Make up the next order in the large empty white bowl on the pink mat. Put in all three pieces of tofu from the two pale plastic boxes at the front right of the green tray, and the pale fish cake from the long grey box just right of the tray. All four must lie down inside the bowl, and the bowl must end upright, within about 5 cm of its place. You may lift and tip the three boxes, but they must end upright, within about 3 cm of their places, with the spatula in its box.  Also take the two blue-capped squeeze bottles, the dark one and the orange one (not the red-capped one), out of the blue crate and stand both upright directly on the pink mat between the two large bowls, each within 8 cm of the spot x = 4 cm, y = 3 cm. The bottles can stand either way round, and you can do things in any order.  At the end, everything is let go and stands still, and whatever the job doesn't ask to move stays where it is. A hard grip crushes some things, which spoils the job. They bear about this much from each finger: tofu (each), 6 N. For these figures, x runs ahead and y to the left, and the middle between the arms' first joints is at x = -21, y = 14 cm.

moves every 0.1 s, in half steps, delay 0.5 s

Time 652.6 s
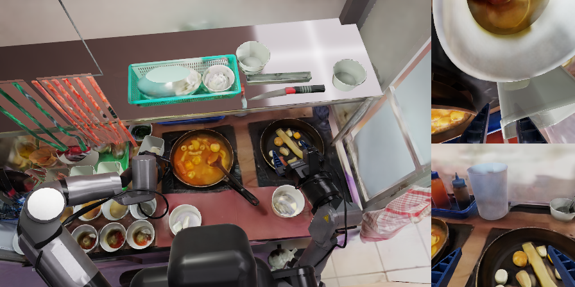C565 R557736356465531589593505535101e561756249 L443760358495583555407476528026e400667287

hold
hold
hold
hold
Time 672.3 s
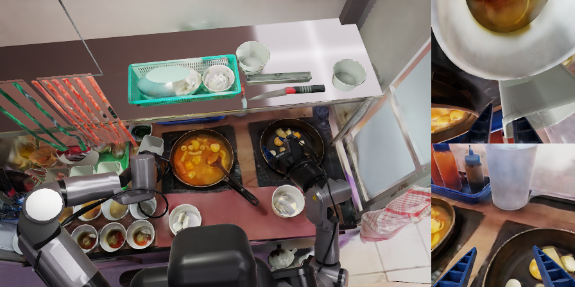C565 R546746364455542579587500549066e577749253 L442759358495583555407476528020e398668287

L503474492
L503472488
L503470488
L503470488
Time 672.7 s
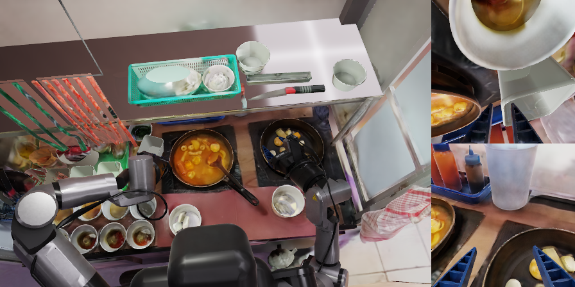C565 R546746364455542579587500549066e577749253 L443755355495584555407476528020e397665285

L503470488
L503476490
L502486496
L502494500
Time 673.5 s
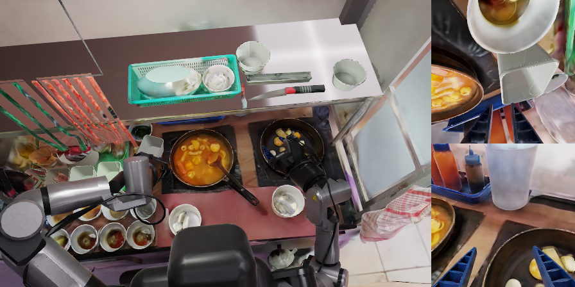C565 R546746364455542579587500549066e577749253 L443745351495583555407476528020e395660280

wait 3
R492500503e500498506
R471498512496496504500e500496520
R440498522493492508500e499492540
R414496528491490507500e496488556
R391496530487488507500e493482568
R377494531487486507500e492474580
R373496530486488503500e489466585
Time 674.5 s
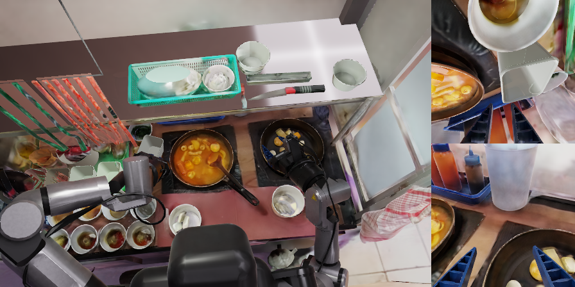C565 R545745365455542579587501550066e577749255 L443745351496583555407476529020e395660280

R378500527486490497500e487456587
R386502523488492493500e485448587
R402506523489498489500e484442583
R422508524491502483500e482436577
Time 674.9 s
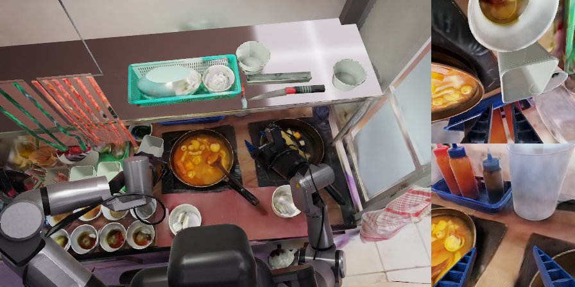C565 R526745371447545572583510555066e577746266 L443745351496583555407476529020e395660280

R442508528495504482500e483434569
R464506531499508482500e486436557
R483502533501512482500e488438547
R497498534503512484500e489444539
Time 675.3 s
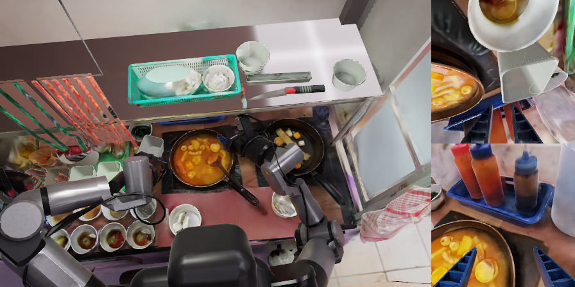C565 R503746376445553564581516557066e574737283 L443745351496583555407476529020e395660280

R506496533505510486500e492454527
R508496527505508490500e494466520
R505496514504506494500e497478512
R502498506e500490504
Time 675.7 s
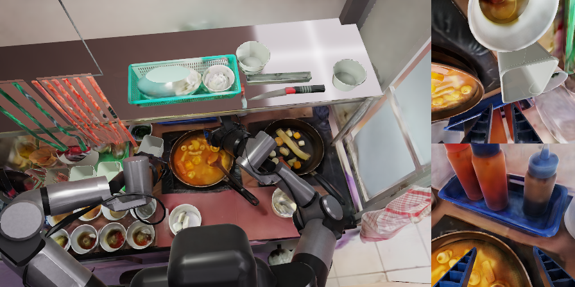C565 R493748382455562565585509551066e571724296 L443745351496583555407476529020e395660280

hold
hold
hold
hold
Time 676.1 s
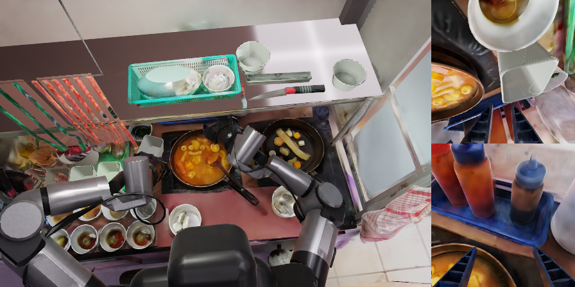C565 R494748388465563569589501545066e569716302 L443745351496583555407476529020e395660280

R498506530506510502500
R496510558514520505500
R489518563516522505500
R487518563516524505500
R487520561516522505500
R486518553514518505500e430530497
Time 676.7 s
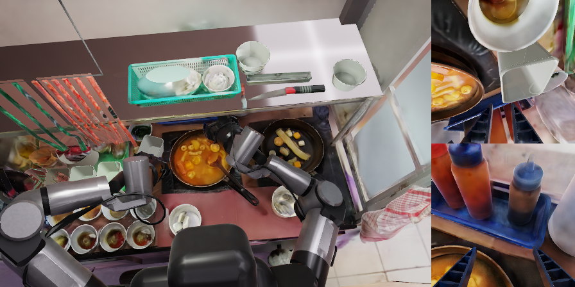C565 R494747390467562571590499543066e568715302 L443745351496583555407476529020e395660280

R491516537508514505500e442526496
R490516529502506504500
R494514530
R496508526
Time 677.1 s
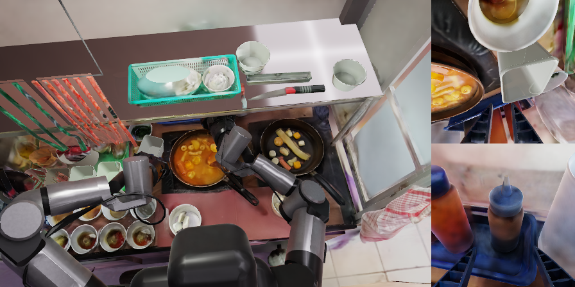C565 R493750404478551583597499526066e558720303 L443745351496583555407476529020e395660280

R494504520
R495504516
R495504514
R495504512
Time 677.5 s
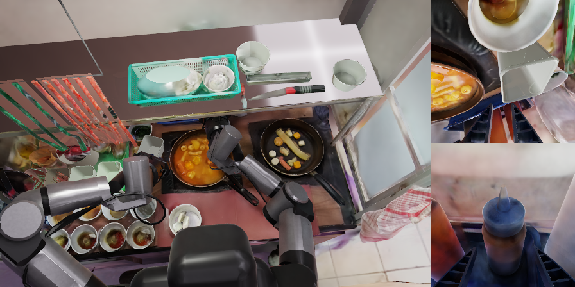C565 R492753412484546587598500519066e548723303 L443745351496583555407476529020e395660280

R495504512
R495504512
R495502510
R496502504
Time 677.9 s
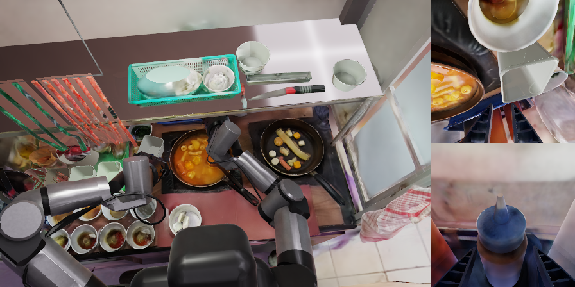C565 R491754417484545588598500518066e544721305 L443745351496583555407476529020e395660280

hold
hold
hold
hold
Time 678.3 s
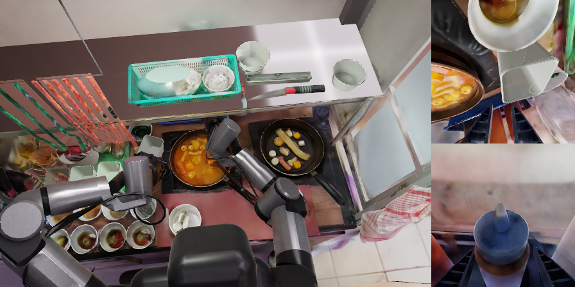C565 R491754419484545588598500518066e541720305 L443745351496583555407476529020e395660280

R500500500500502500492
R500500500500502500492
R500500500500500500484
R502500500500500500484
R502500500500500500484
R502500500500500500492
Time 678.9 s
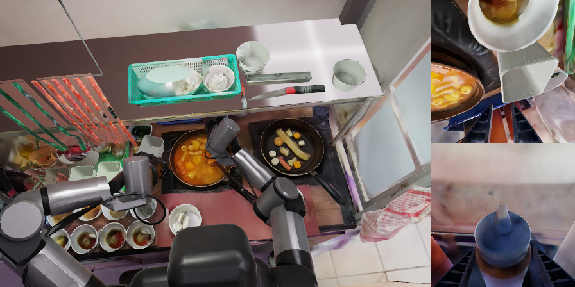C565 R490755420484546588598500518064e540719305 L443745351496583555407476529020e395660280

R500500500500500500492
R500492500502500500492
R500484498
R500462494506498502490
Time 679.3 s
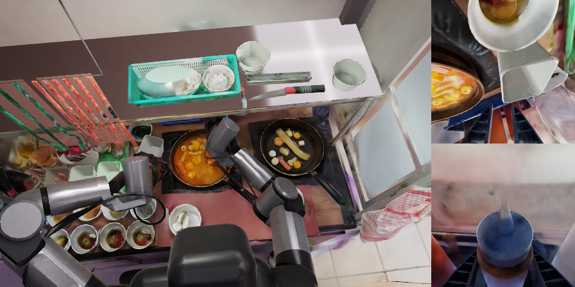C565 R490755420484546588598500518054e540719305 L443745351496583555407476529020e395660280

R501444492510496503490
R504438468512494503490
R508440446512492503490
R505464434510484503490
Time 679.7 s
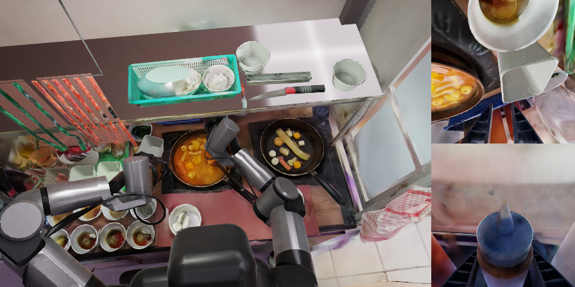C565 R490754419484545588598500518054e541719305 L443745351496583555407476529020e395660280

R505486430506480502490
R505498438504482502490e553538464
R505496438504482502490e545538459
R501496432502480504490
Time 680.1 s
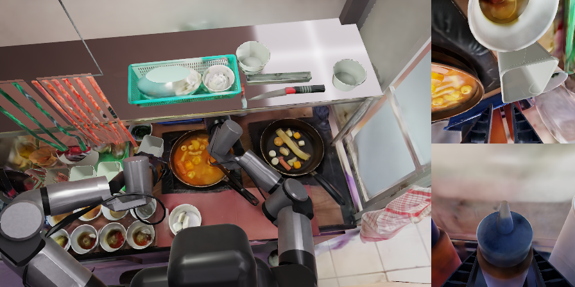C565 R491743414480539590598500521054e549721304 L443745351496583555407476529020e395660280

R505496440504482502490
R505492440504482502490
R501494436504482502490
R502492442506484502490e541512463
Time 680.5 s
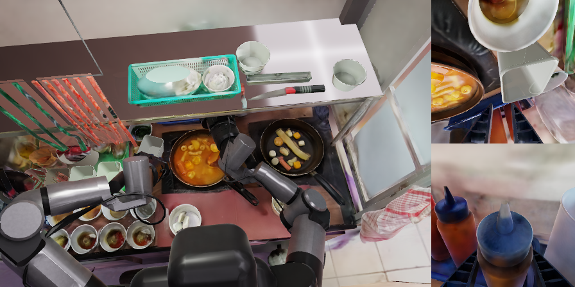C565 R491740401468535588594499534054e563727298 L443745351496583555407476529020e395660280

R503496466502490500490e520512473
R502494474500492502490
R498488472502490502490
R500490472504490500490
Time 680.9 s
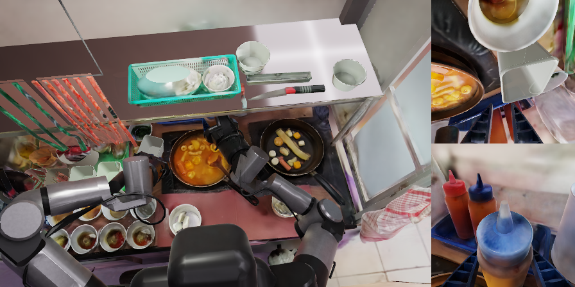C565 R491739388456533583588501547054e573729291 L443745351496583555407476529020e395660280

R500492476504494500490
R500494480502496502490
R499494486502494502490
R501494488
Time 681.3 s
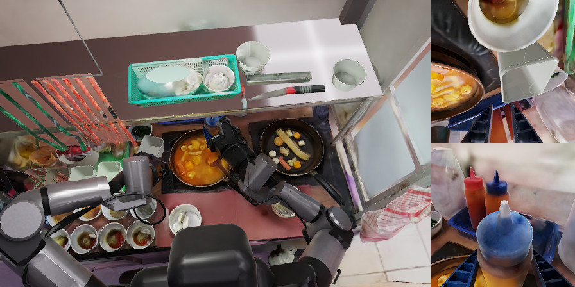C565 R491739380449532580584501554054e579731286 L443745351496583555407476529020e395660280

R501494488502496500490e505504490
R499492486
R499492488500496502490
R496494494
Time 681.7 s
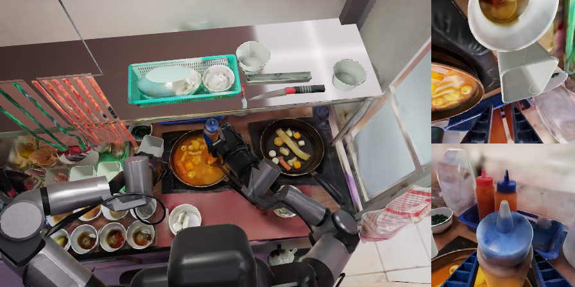C565 R491738375445530578582500558054e582730284 L443745351496583555407476529020e395660280

R500496500
R498496500
R498496500
R498496500
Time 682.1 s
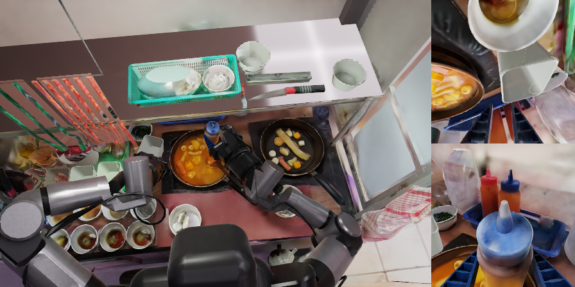C565 R492738372443530576580500560054e584730282 L443745351496583555407476529020e395660280

R498496500
R500496500
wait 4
R498496496e496506498
R492490479496496502490e491518491
R483484457492490503490e485530483
R481474438492484503490e480538474
R482466420492480501490e476544468
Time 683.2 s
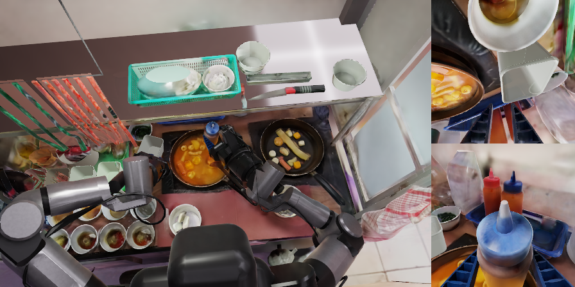C565 R491737372442530576579500561054e584730282 L443745351496583555407476529020e395660280

R487462409494474502490e475544464
R491460405500470502490e477542460
R501466414504474500490e479536460
R503474430506480500490e482528467
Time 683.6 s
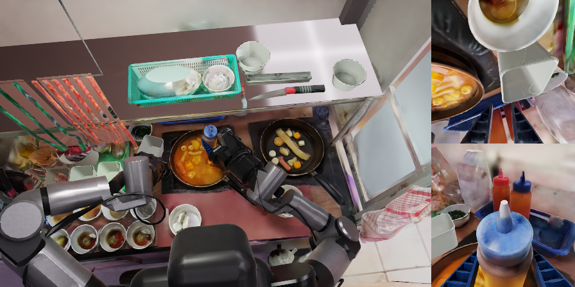C565 R489734365438532571576502565054e583734279 L443745351496583555407476529020e395660280

R503484456506488500490e488518477
R501496484e495508490
hold
hold
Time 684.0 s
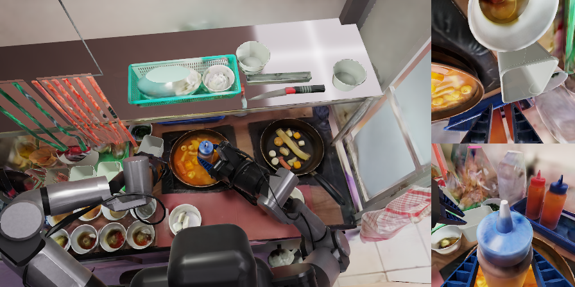C565 R486727346425534556561502579054e578742273 L443745351496583555407476529020e395660280

hold
hold
R503502486498494500490
R506502476498492498490
